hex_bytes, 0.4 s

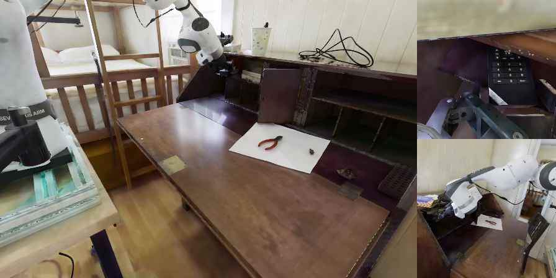R 94 202 1152, 38 66 65, 87 0 -50, 75. Camera 354, 0 47 88, 100 0 0

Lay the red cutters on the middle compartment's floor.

66586E5267F180580D277
